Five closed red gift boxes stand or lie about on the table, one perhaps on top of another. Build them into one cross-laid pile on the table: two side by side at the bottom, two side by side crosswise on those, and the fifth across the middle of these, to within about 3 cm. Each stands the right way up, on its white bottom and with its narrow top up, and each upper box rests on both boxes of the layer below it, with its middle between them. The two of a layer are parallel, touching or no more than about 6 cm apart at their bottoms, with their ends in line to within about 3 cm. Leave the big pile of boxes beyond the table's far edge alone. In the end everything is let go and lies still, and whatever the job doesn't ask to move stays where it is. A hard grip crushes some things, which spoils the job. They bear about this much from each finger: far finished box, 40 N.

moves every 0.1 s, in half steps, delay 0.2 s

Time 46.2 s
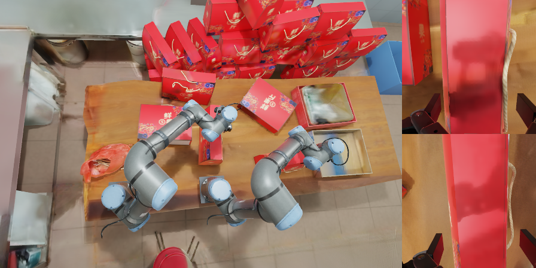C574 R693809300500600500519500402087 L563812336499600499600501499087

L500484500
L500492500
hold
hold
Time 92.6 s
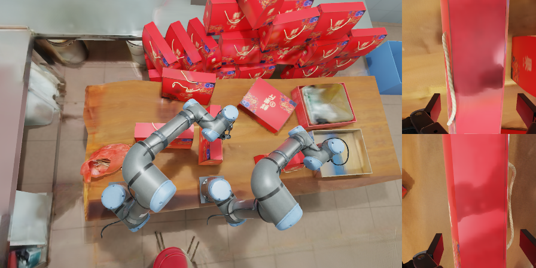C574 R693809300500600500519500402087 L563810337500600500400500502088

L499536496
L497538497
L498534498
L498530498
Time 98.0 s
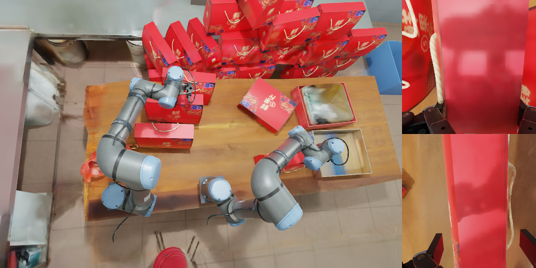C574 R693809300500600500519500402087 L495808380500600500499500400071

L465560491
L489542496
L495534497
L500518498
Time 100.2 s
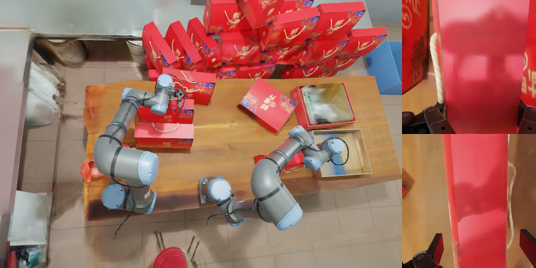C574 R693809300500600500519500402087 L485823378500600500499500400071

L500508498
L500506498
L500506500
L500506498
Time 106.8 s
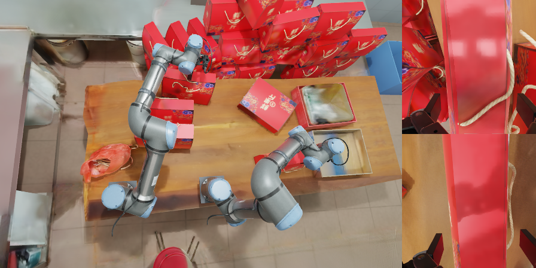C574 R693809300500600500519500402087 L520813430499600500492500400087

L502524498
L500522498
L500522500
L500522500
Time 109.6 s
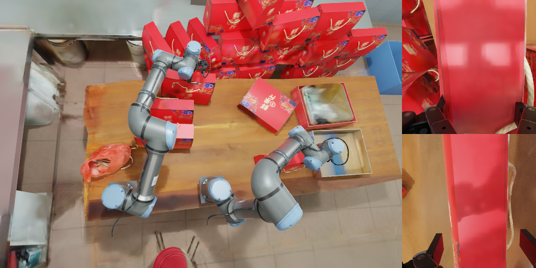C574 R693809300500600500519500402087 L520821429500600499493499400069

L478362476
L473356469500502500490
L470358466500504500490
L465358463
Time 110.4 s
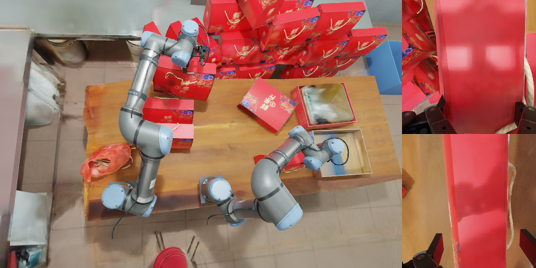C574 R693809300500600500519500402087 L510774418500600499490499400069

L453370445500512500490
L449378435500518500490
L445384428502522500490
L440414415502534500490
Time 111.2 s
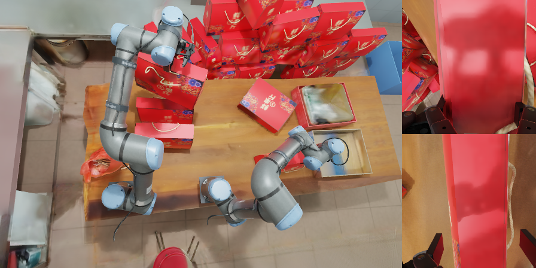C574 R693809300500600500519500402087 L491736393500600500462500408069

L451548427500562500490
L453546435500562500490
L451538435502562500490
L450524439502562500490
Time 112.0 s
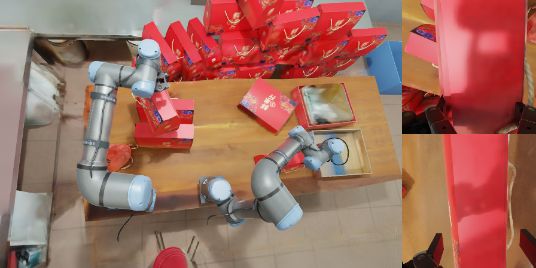C574 R693809300500600500519500402087 L472748367500600500408500462069

L457524460500548500490
L472540473500532500490
L480550482500522500490
L492542493500508500490
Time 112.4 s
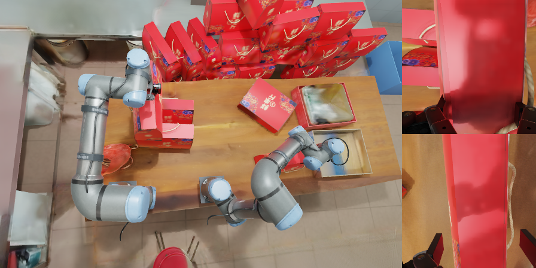C574 R693809300500600500519500402087 L463752358500600500400500497069

L496530499
L500510502
L500506500
hold
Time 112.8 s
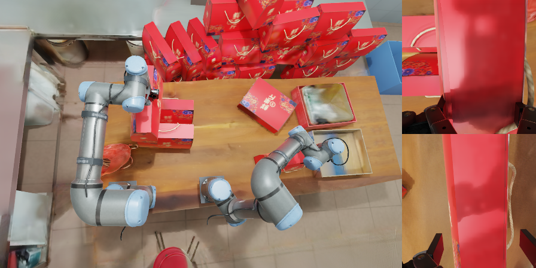C574 R693809300500600500519500402087 L462758358500600500400500501069

hold
L502502500
L502504500
L502506500
L502504500
L502504500
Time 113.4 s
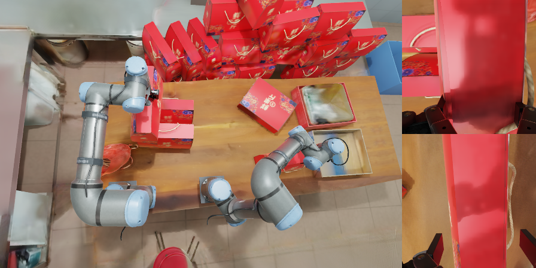C574 R693809300500600500519500402087 L462758357500600500400500501069

hold
L502504500
L500504500
L502506500
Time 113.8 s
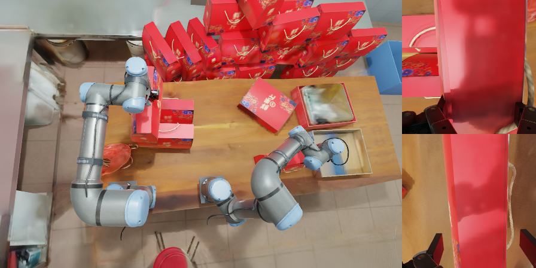C574 R693809300500600500519500402087 L462759357500600500400500501069

L502506500
L502506500
L500506500
L500506500
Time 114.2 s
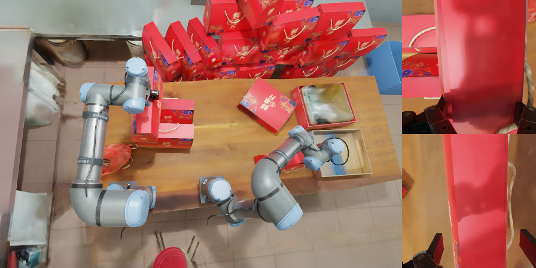C574 R693809300500600500519500402087 L462760357500600500400500501069

L500500500
hold
hold
hold
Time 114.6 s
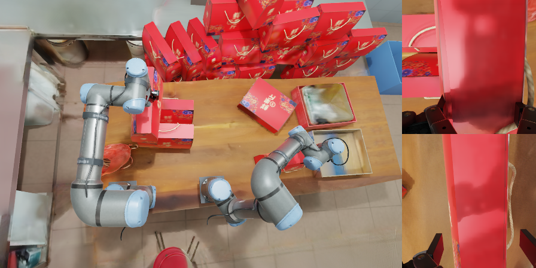C574 R693809300500600500519500402087 L462760357500600500400500501069

hold
L500500500500500500519
L500500500500500500519
L500498500500500500519
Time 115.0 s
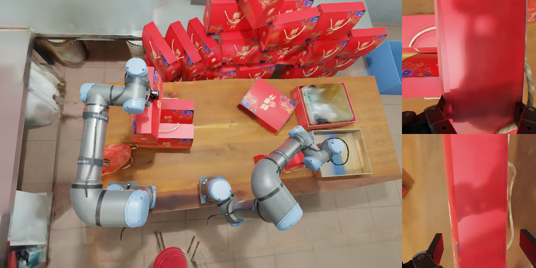C574 R693809300500600500519500402087 L462760357500600500400500501069

L500498500500500500514
hold
hold
L500496500
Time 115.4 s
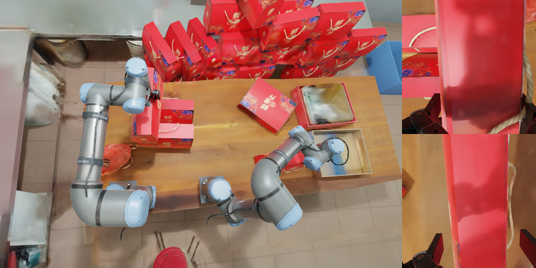C574 R693809300500600500519500402087 L462760357500600500400500501087

L500492500
L500480500
L500470500
L500456500
L500450500
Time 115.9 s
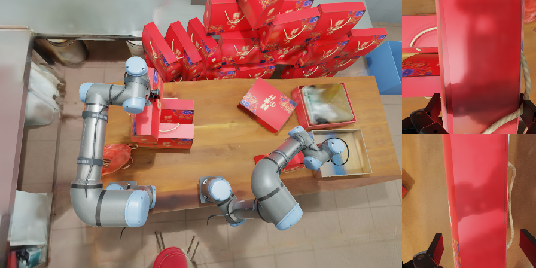C574 R693809300500600500519500402087 L462758357500600500400500501087

L500448500
L500452500
L500462500
L500472500
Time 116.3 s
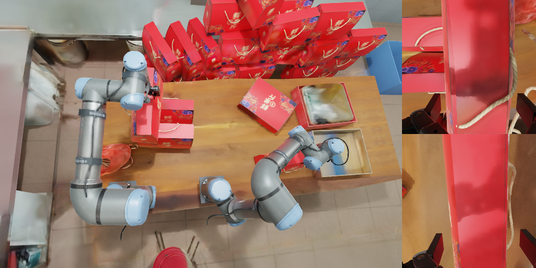C574 R693809300500600500519500402087 L462749357500600500400500501087

L500486500
L500494500
hold
hold
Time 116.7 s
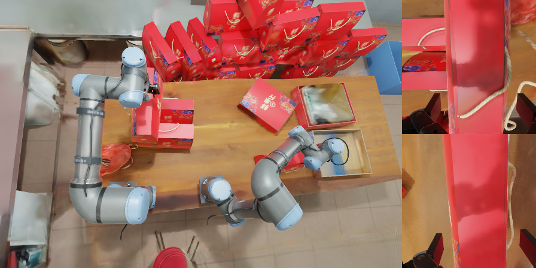C574 R693809300500600500519500402087 L462744357500600500400500501087

R502506500
R502512500
R503526497
R503534495
R503540495
R502540498
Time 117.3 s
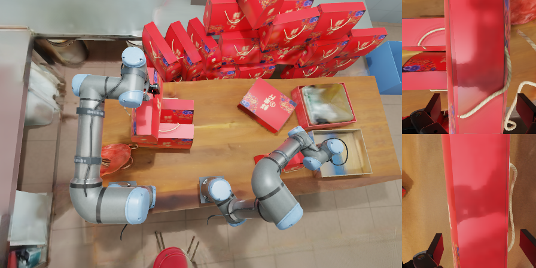C574 R693812299500600500519500402087 L462744357500600500400500501087

R500536498
R500532500
R500530500
R500530500
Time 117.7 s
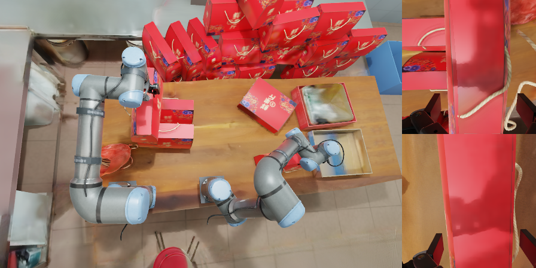C574 R693819299500600500519500402087 L462744357500600500400500501087

R500526498
R500524500
R500518500
R500514500
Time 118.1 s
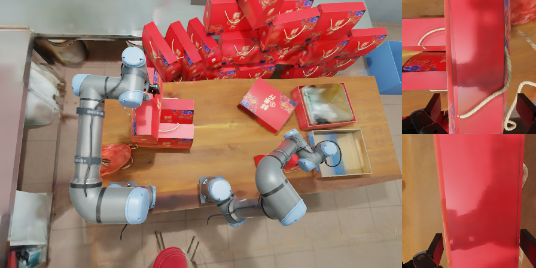C574 R693823299500600500519500402087 L462744357500600500400500501087

R500506500
hold
R500500500500500500460
R500498500500500500460
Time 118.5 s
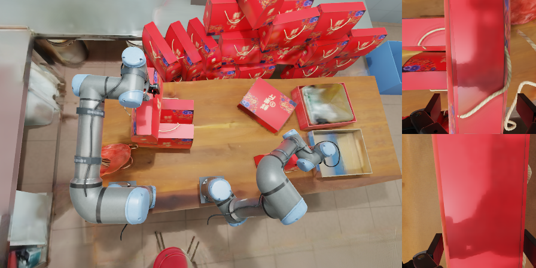C574 R694825299500600500519500402087 L462744357500600500400500501087

R500498500500500500460
R500496498500500500460
R500496500500500500460
R500496500500500500460
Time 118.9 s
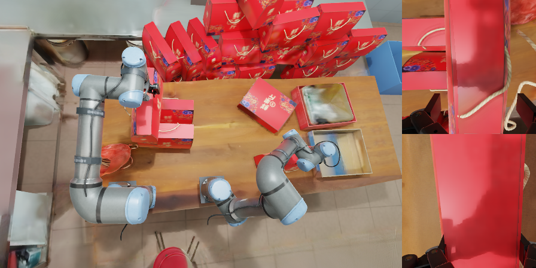C574 R694825299500600500519500402070 L462744357500600500400500501087

R500496500500500500460
R500496500
R500496500
hold
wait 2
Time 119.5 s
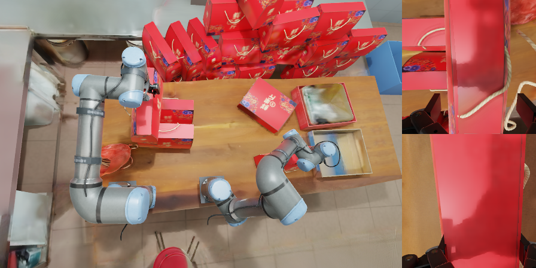C574 R693825299500600500519500402070 L462744357500600500400500501087

hold
R496488501 L493488497
R493476504502498500490 L487474495500498500500
R464452512502492500490 L449468481500490500500
R439438520500486500490 L417470467500484500500
R404428527500478500490 L379482453500478500500
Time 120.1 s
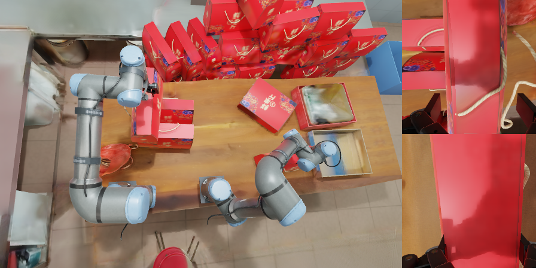C574 R692822299500600500520500402070 L460742357500600500400500500087

R390432530500476500490 L368494447500476500500
R376436533500472500490 L356504441500472500500
R375440536498472500490 L358508441500472500500
R375444536500470500490 L359506443500470500500
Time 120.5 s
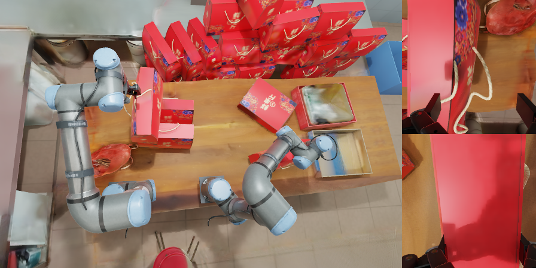C574 R676809304500600501532501405070 L439739349500600500401500486087

R375446536500470500490 L361504444500470500500
R375446536500470500490 L361498444500468500500
R375444538498470500490 L360494442500470500500
R379442537500470500490 L360484442500470500500
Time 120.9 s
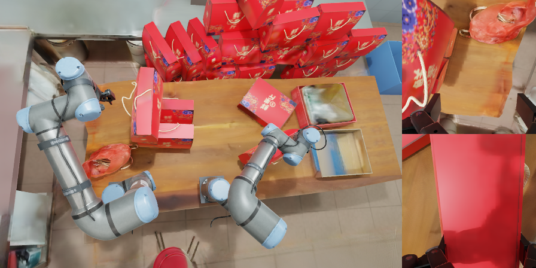C574 R650797312500600501552500414070 L409740337500600500406500465087

R379442537500470500490 L362480442500472500500
R381440536500470500490 L363472444500472500500
R381438536498470500490 L361472444500474500500
R383436538500468500490 L361472444500474500500
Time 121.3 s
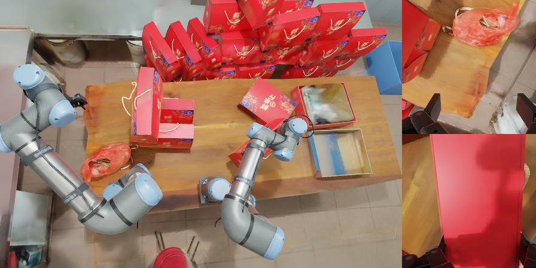C574 R631787318500600500565500424070 L387737328500600500413500450087

R383436538500468500490 L363476444500476500500
R384436540500470500490 L378490449500478500500
R384436540500472500490 L392502454500482500500
R382440540500472500490 L421524468500486500500
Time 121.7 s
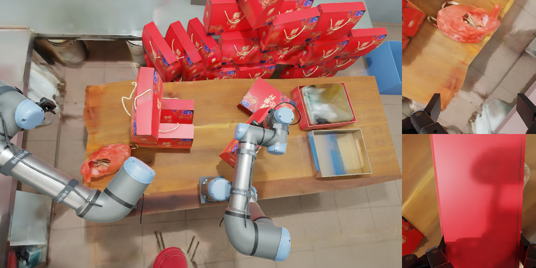C574 R609776324500600500579500439070 L362732318500600500423500437087

R379442539500472500490 L442536476500490500500
R378446541500472500490 L473538489
R378448541500474500490 L489530494
R374454542500474500490 L500514500
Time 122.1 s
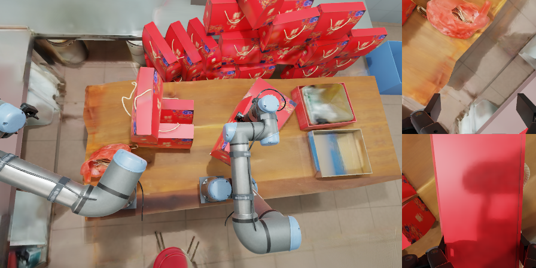C574 R587764332500600500589500454070 L348736312500600500428500430087

R372458540500476500490 L502506500
R370464541500478498490
R370466541500480498490
R366472544500480498490
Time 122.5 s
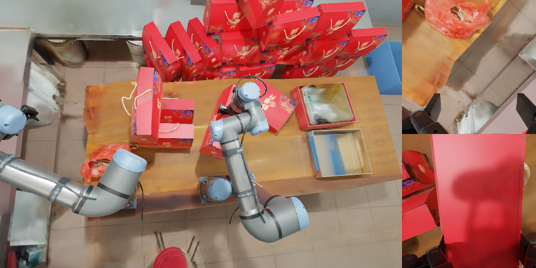C574 R564756339500600501595501469070 L347739312500600500429500430087

R364476542498480500490
R364482542498480500490
R364486542498480500490
R364496542500482500490
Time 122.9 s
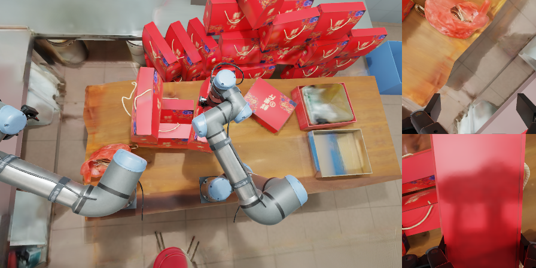C574 R540750347500600500598500481070 L347739312500600500429500430087

R364504542500484500490
R381518536500486500490
R397528533500486500490
R429540522500490500490
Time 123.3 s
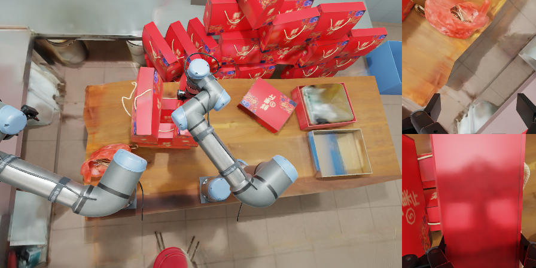C574 R516749354500600500600500492070 L347739312500600500429500430087

R448546515500494500490
R477542507
R488532503
R498516500
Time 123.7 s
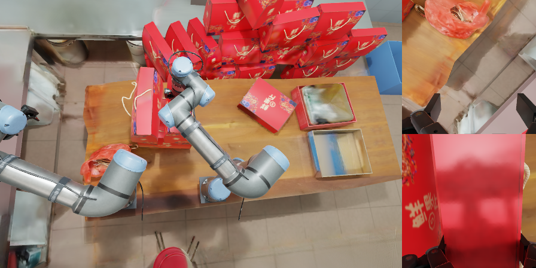C574 R503756358500600500600500498070 L347739312500600500429500430087

R498508500
hold
hold
R500504500
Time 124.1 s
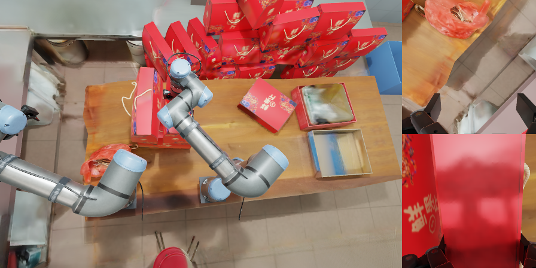C574 R502758358500600500600500498070 L347739312500600500429500430087

R500506500
R500508500
R500506500
R500506500
R500506500
R500506500
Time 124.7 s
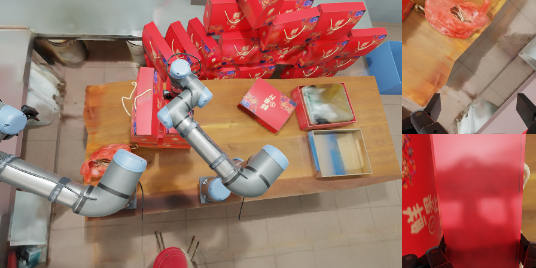C574 R502760358500600500600500498070 L347739312500600500429500430087

R500506500
R500506500
R500506500
R500506500
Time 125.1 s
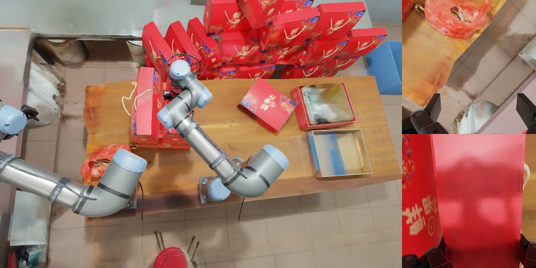C574 R502761358500600500600500498070 L347739312500600500429500430087

R500506500
R500500500
R500500500
R500498500
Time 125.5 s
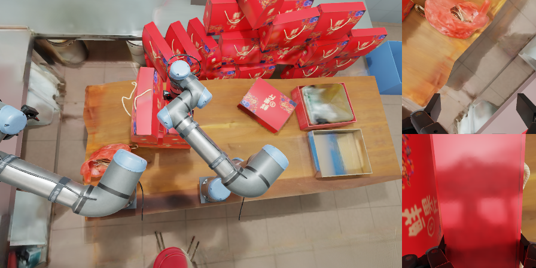C574 R502762358500600500600500498070 L347739312500600500429500430087

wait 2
R502498500500500500518
R502498500500500500518
R500498500500500500518
R500498500500500500513
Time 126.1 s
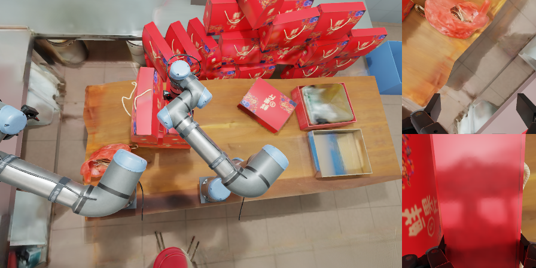C574 R502761358500600500600500498072 L347739312500600500429500430087

hold
R502498500
R500494500
R500492500
R500480500
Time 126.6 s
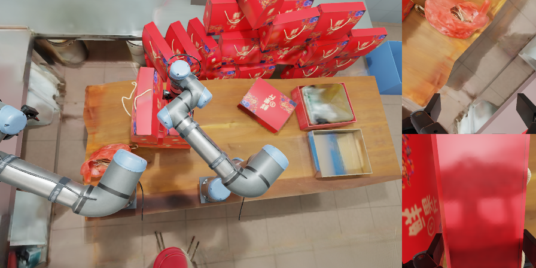C574 R502761358500600500600500498088 L347739312500600500429500430087

R500472500
R500458500
R500452500
R500450500
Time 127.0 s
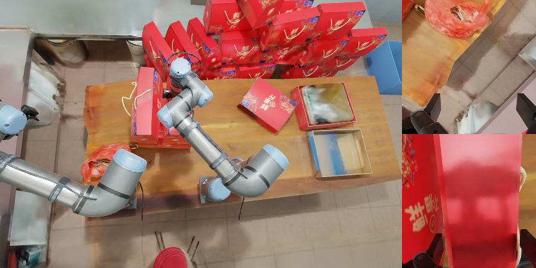C574 R502757358500600500600500498088 L347739312500600500429500430087

R498452500
R498464500
R498472500
R500488500
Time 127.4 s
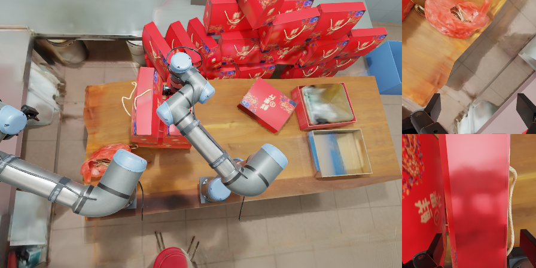C574 R502748358500600500600500498088 L347739312500600500429500430087

R500494500
hold
hold
hold
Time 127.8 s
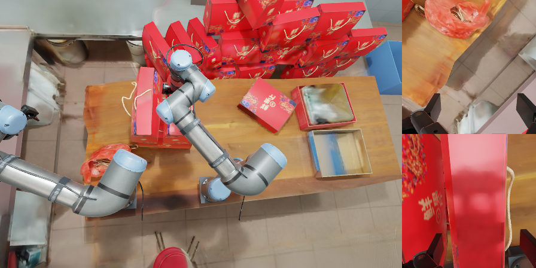C574 R502745358500600500600500498088 L347739312500600500429500430087

hold
R507490503
R515480505
R553478519502504500500
R584486531504508499500
R620504543504512499500
R631516547504512501500
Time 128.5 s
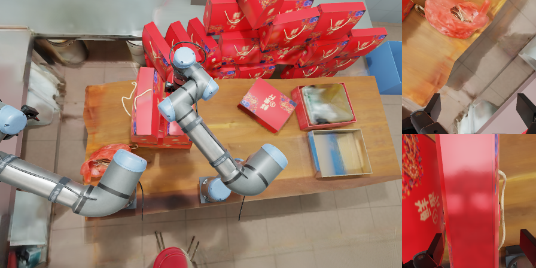C574 R508742360500600500600500497088 L347739312500600500429500430087

R640530551506512501500
R638534550506512501500
R636544550506512499500
R636546550504512499500
